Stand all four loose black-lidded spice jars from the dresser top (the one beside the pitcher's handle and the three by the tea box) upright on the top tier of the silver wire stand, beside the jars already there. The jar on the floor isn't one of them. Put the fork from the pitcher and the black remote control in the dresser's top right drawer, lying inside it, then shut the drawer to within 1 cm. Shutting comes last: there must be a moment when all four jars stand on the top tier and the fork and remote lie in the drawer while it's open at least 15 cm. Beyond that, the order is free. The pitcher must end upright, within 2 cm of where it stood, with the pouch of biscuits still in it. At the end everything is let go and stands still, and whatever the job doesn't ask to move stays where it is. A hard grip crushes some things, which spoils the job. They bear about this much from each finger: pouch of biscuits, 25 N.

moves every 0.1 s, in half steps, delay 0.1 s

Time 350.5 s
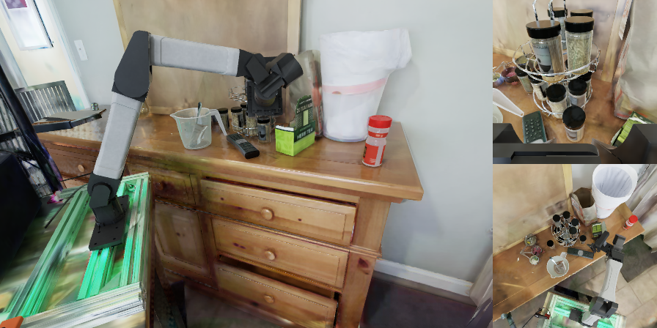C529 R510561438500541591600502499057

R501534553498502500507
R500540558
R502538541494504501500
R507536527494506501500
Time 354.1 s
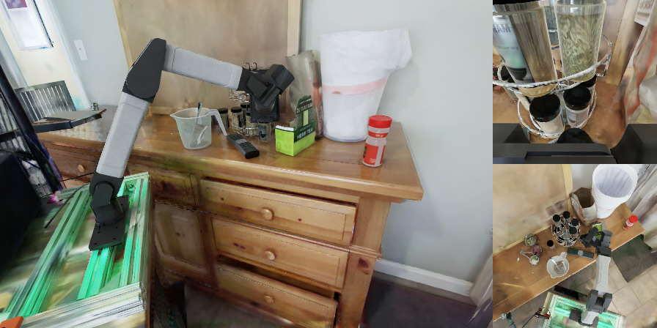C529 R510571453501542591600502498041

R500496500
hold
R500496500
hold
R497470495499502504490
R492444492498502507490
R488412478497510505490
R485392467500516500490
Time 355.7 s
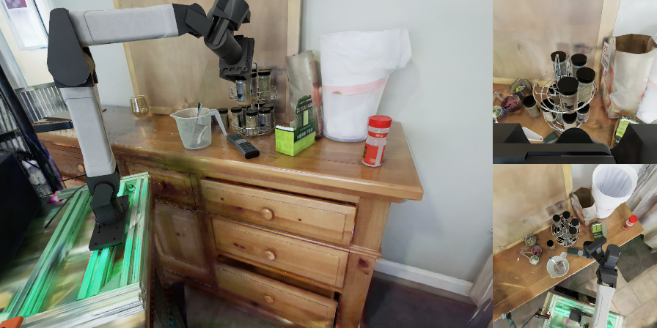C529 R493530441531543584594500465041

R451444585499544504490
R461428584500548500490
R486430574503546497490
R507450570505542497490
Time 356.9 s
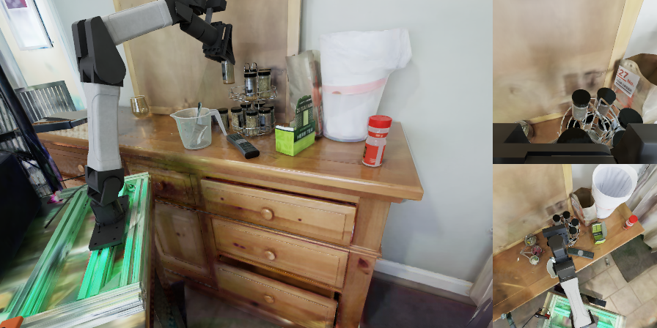C529 R485521479558544569577500436041

R531512540502516500490
R524520537500512500490
R518522531500510502490
R516522523499508502490
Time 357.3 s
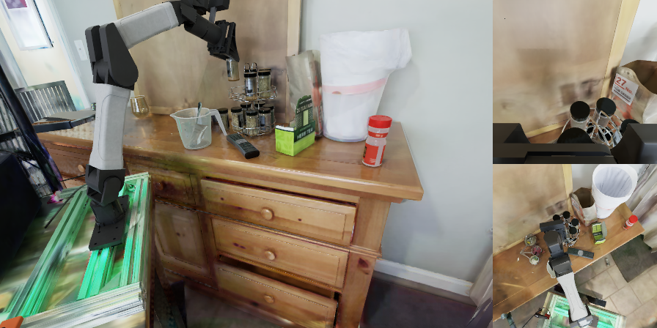C529 R487522484562542566573499432041

R518518522500508500490
R518514524500508500490
R517516525500508500490
R514516523
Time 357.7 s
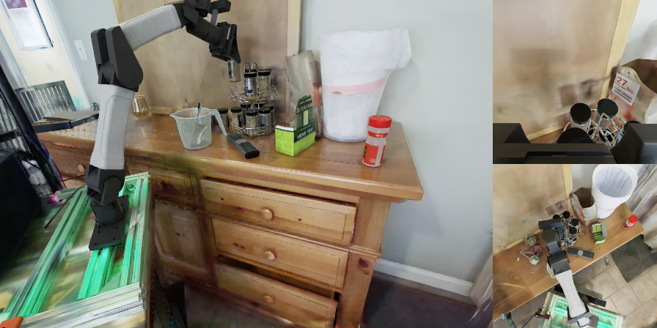C529 R489522487564541565571500430041

R512520515
R511518510
R511516510
R511516510
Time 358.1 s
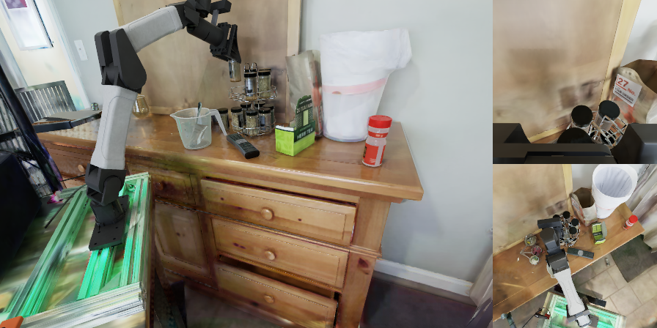C529 R489522487565542564570499429041

R511516510
R509514510
R506508507
R505500503
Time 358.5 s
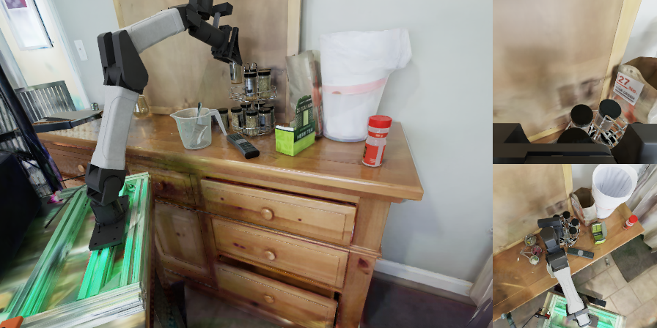C529 R490525488565543563570499428041

R502492501
R500490500
R500490500
R500494500
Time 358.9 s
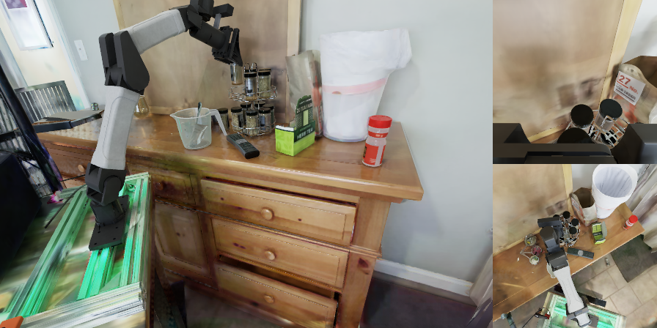C529 R490525488565543563570499428041

R500492500
R500494500
R500494500
R500494500
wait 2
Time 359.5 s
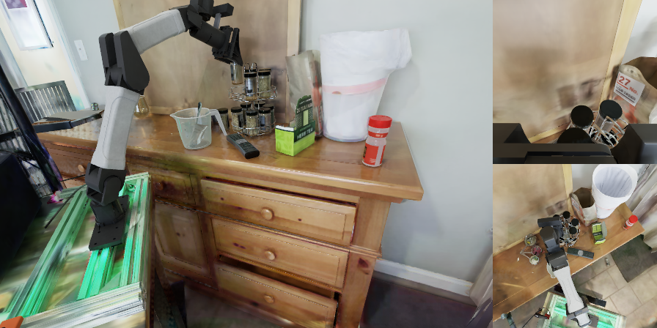C529 R490525489565543563570499428041

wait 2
R500502502
R503506503
R503512503
R503520503
R500530502
R497530497
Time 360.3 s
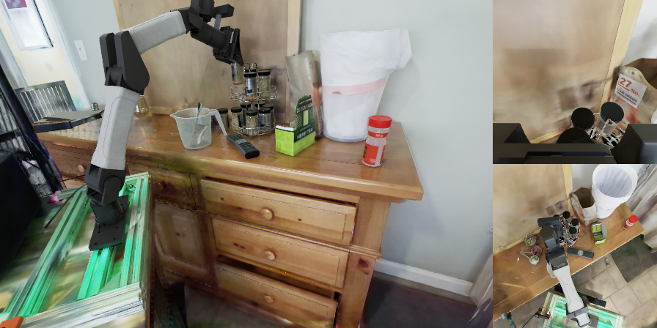C529 R491527490565542563570499428041

R497522495
R494508493
R496498493505500497490
R496492493507500494490
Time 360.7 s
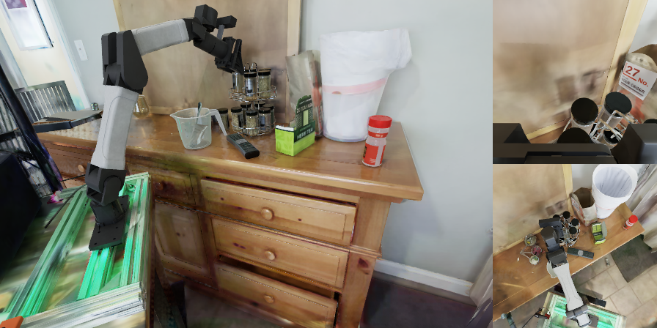C529 R491534490565545562570499428041

R496492493507500494490
R497496495505500497490
R497500495
R497504495
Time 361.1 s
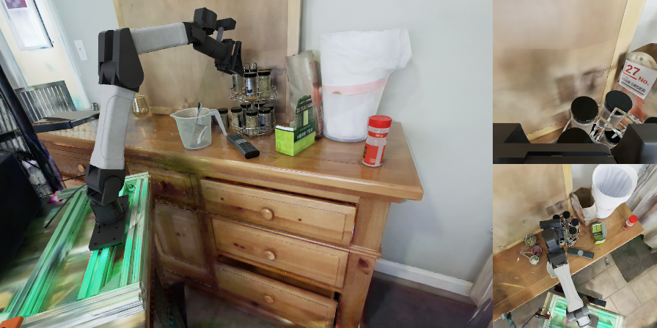C529 R491535490565543563570499428041

R494502493
R494496491
R494496491
R494496491
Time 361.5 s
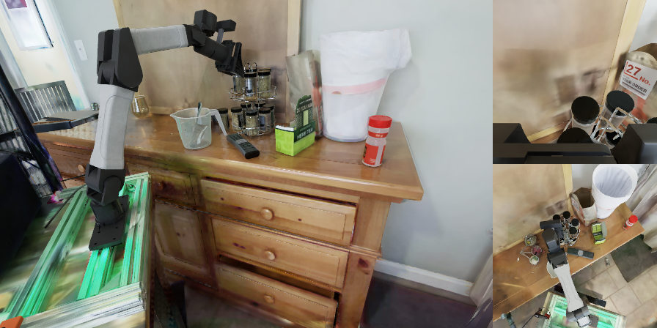C529 R492536490565542563570500428041

R494496491
R494496491
R494496491
R496496493
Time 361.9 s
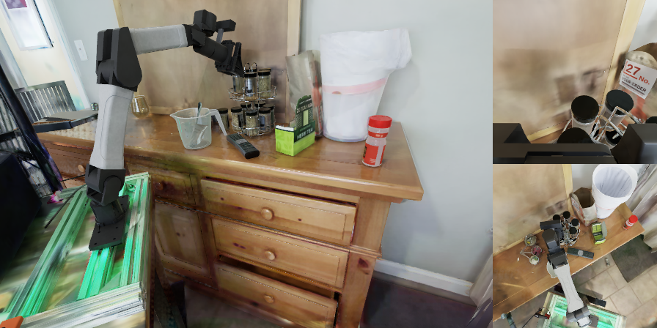C529 R491535490565542563570500428041

R497498497
hold
R500506500
R500506500
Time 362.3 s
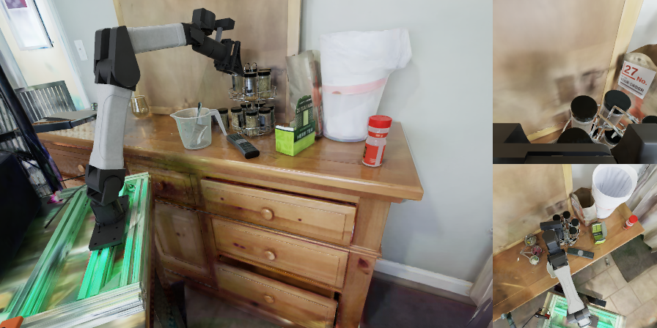C529 R491534489566541563570500428041

R500504500
hold
hold
R500502500500500500514
R500502500500500500511
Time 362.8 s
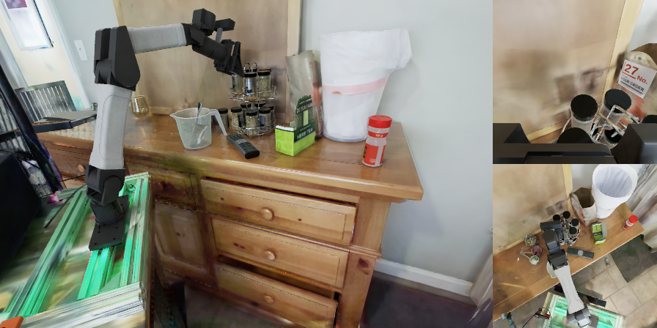C529 R491535489565542563570500428041

R500502500500500500510
hold
hold
hold
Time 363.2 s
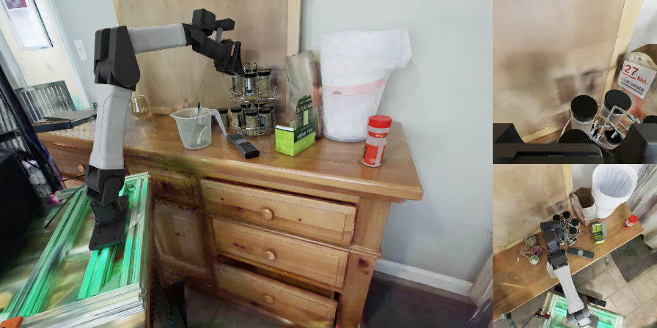C529 R491535489566541563570500428050

hold
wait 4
R481490480500502502500
R462480462503502505500
R449480445512508514500
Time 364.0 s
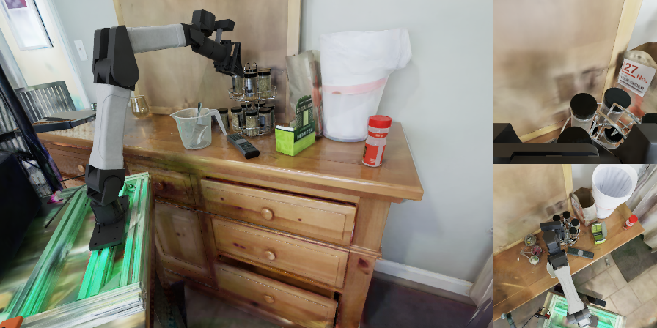C529 R489535487565543563569500428050

R447478439519512520500
R453494436526518529500
R462510438528522536500
R464526439529522542500
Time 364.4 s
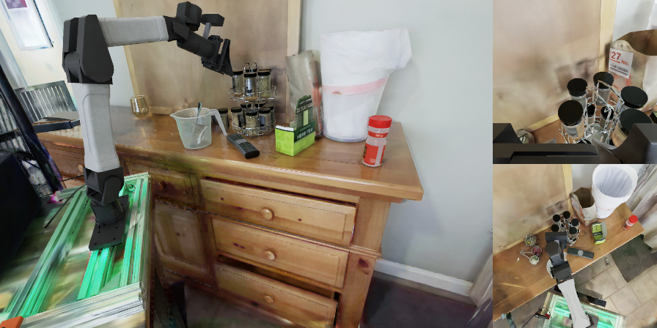C529 R480531477565542563565512425050

R466530438530522544500
R465530437530524544500
R460522440532522544500
R456520441532520544500
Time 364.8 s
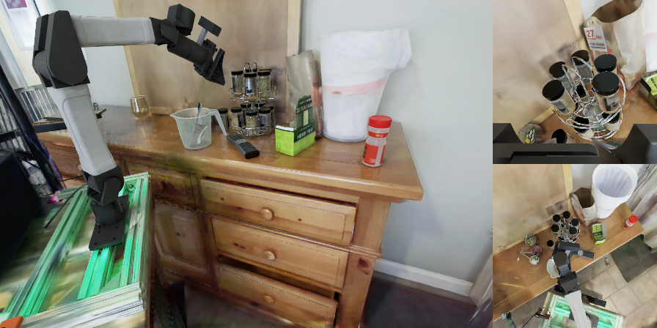C529 R474535463565547560547537420050

R456522441532520544500
R458526440530518546500
R456532441530516546500
R468548440528514546500
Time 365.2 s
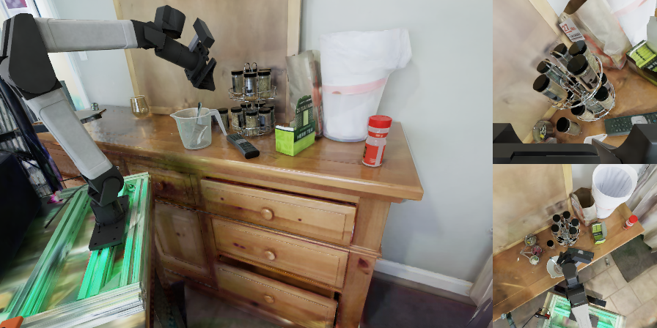C529 R468536452564547561530557424050

R476562438528512545500
R486552460521506536500
R494550467520504530500
R498546468521504528500
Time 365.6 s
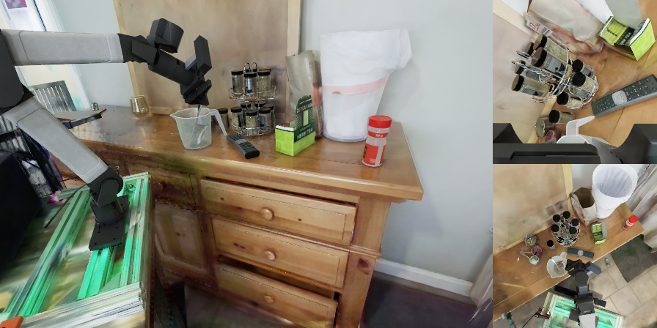C529 R466545441561552560512569428050

R500550461523504527500
R504554451521506528500
R503552456523504527500
R504550458523502525500
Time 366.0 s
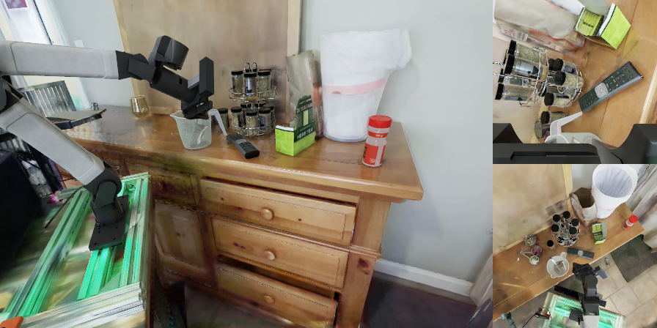C529 R467554430559554560497576435050

R503550456523502525500
R503550456523502525500
R501548456522504523500
R503548454524504523500
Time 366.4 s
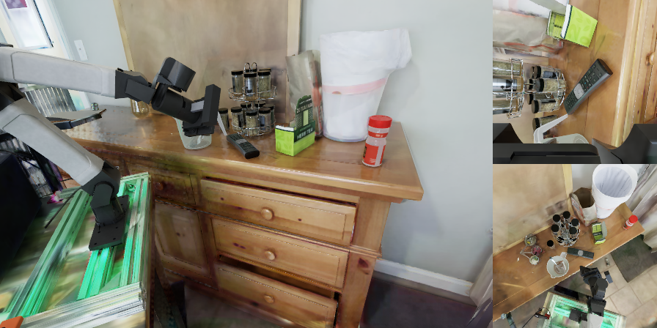C529 R469564420556556560482580443050

R502548452524504523500
R506548451524504523500
R513552453522506523500
R517558454522506523500
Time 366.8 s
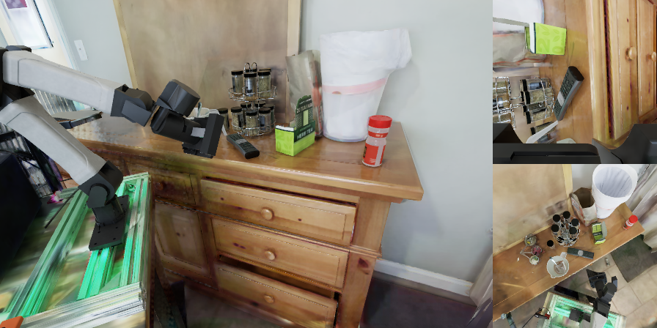C529 R471572409556556561468582454050

R519558454522508521500
R528560464522510521500
R539562476524510521500
R544558485523510519500
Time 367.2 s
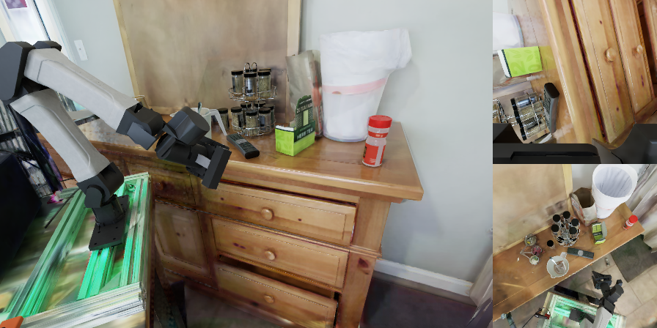C529 R475583402554558561453581465050

R549560492524514521500
R552560495526516522500
R553556499524514521500
R555560498526514522500
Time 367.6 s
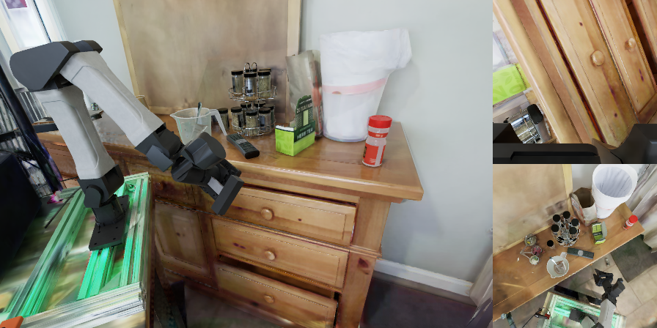C529 R480595401550560562439576477050

R563556496526516522500
R567548495525516518500
R567550495523516519500
R565554496524516521500
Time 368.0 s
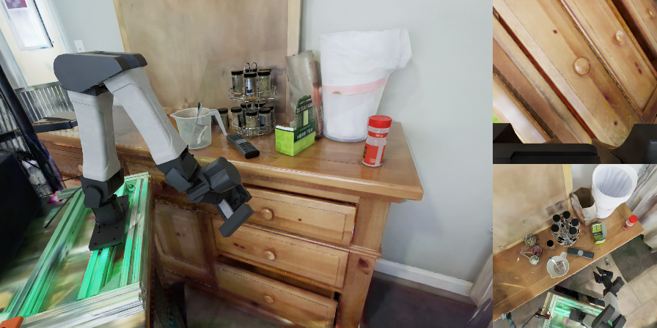C529 R486605400547561564428568488050

R559558495524514521500
R556564494524514523500
R552564495524514523500
R550560495522514523500
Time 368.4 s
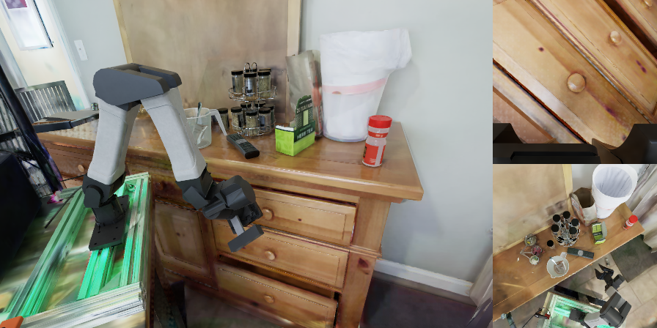C529 R494617400545561566419559501050

R536542497518510516500
R531534498516508515500
R526532498516506513500
R526536498516506513500
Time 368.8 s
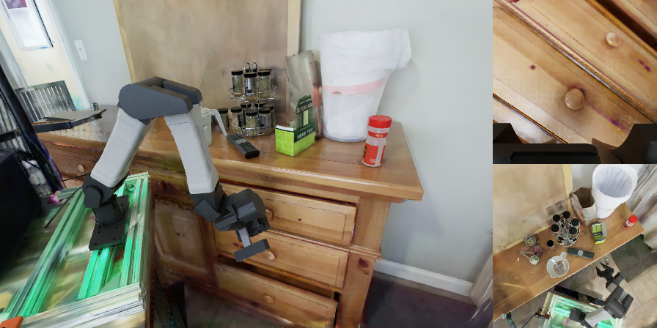C529 R500622400544560567415553509050

R520538497514506513500
R514534499513504511500
R512530499511504512500
R512526499511504510500
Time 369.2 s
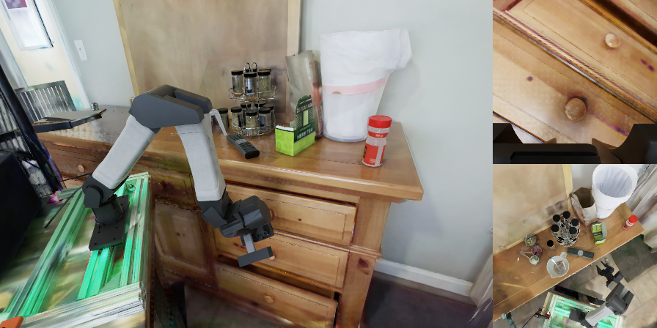C529 R502626399544560567414549513050

R512526497511504510500
R510528498511502510500
R508528498510502508500
R504522499508500506500
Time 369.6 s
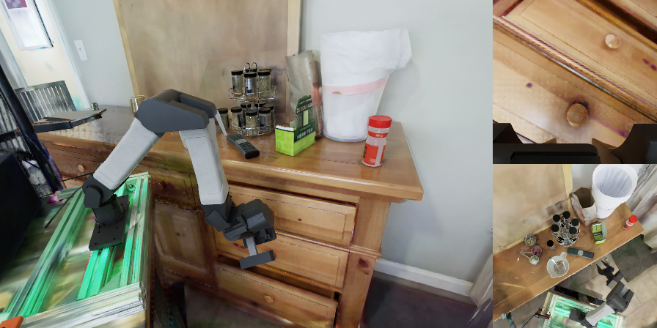C529 R504628399544559568413546516050

R500518500508500506500
R500516498507500504500
R500516498507500504500
R498516499507498504500
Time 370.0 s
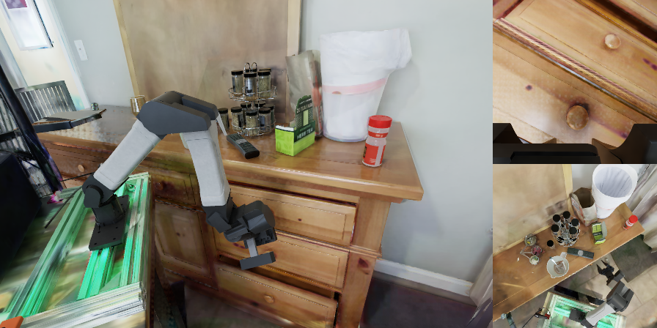C529 R505628399544559568413546517050

R498518499505498505500
R496516499505498505500
R496508501
R496502501
